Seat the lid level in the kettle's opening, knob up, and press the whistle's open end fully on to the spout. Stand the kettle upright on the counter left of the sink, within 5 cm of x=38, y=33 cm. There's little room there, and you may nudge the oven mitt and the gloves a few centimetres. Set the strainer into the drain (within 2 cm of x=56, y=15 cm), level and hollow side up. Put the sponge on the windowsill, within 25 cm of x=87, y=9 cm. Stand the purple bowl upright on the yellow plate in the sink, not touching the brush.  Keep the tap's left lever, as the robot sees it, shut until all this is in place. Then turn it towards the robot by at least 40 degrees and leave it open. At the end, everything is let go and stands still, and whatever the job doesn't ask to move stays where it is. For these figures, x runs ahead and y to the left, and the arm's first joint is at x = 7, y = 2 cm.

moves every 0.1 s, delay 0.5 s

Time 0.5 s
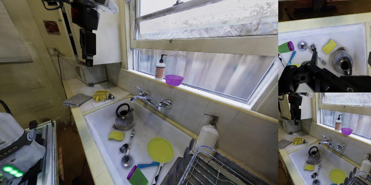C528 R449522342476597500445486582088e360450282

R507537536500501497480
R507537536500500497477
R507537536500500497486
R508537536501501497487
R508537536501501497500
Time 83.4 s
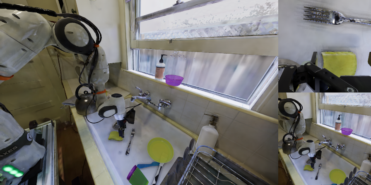C528 R471663373509599496494497400088e430497356

R484507504501500507500
R488503502501501505500
R489501501500501505500
R488500501499502505500
R485500501499501505500
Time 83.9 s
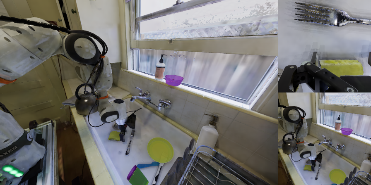C528 R470672372506600496496497400088e434505356

R485499501499501505500
R485499500499501505500
R485498499499502506500
R488498498499502505500
R491497498499501504500
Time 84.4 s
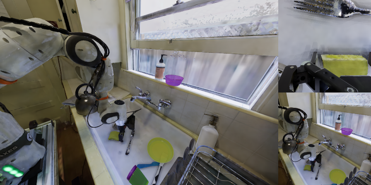C528 R467673373502600498497498400088e436506354

R494496498
R494496498
R495496498
R495496498
R496496499499501502460
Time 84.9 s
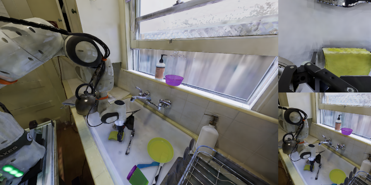C528 R463674374498600498496498400088e437506353

R497495499500501501460
R498496499500501500460
R498499495499501500460
R497502494499501500460
R498501496499501500460
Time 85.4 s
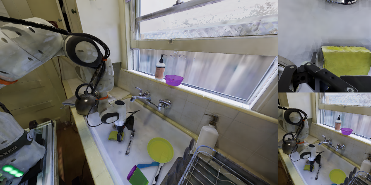C528 R462674373496600497497497400086e437506353

R498501496499500500460
R499502497
R499502497
R499502497
R499502497
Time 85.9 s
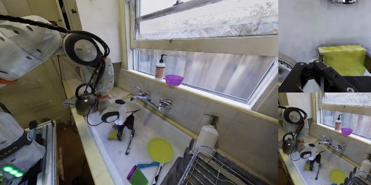C528 R462673374495600498496497400068e437505352

R499502498
R500502498
R500502498
R500502498
R500502498
R500502498
R500502498
R500502498
R496486500499501499490
R492470501499502499490
R489455512496509498490
R489442524493515496490
R489435534491521495490
R487433540491523494490
R487435540492525493490
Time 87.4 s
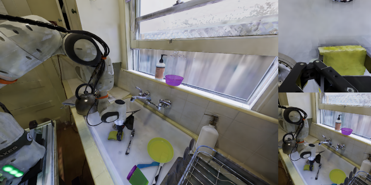C528 R461672373495600497495497400069e436503353

R490438537493526492490
R495441533495527492490
R498442531497528492490e458467496
R501443530500528493490e466468490
R504442530501528493490
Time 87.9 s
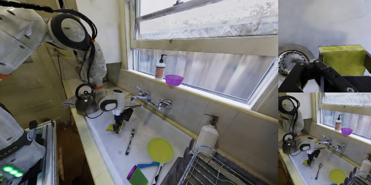C528 R457654381497599486472486405069e419490359

R508441528503527492490
R509440529504526492490
R510440529506526493490
R510440528507526493490
R512439527509526494490
